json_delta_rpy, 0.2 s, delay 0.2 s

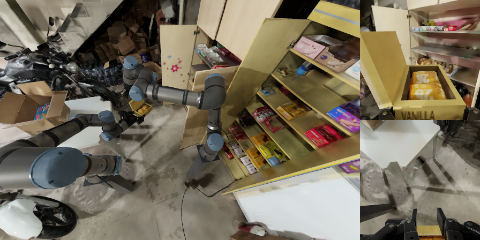R 414 159 537, 21 27 -94, 75 -66 -2, 35. L 348 91 405, 72 -66 -22, -67 -74 0, 79. Camera -324 -13 1188, 57 -20 -80, -21 -97 10

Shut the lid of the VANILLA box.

{"right": {"position": {"x": 0.2, "y": 0.1, "z": -0.5}, "rotation": {"roll": -0.1, "pitch": 0.0, "yaw": 0.0}, "grip": 0.40}, "left": {"grip": 0.70}}
